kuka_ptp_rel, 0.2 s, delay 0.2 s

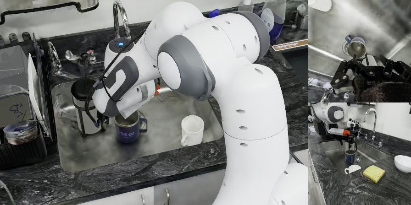R joints 14 26 4 -126 -1 160 -12, 561 199 -9, 13 8 -99, -50 87 0, 88. Camera -284 312 1001, 64 -19 -75, -27 -96 1

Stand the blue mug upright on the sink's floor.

PTP_REL {A1 0.03, A2 3.05, A3 -0.08, A4 1.01, A5 -0.20, A6 2.10, A7 -0.30}
GRIP(49.7)
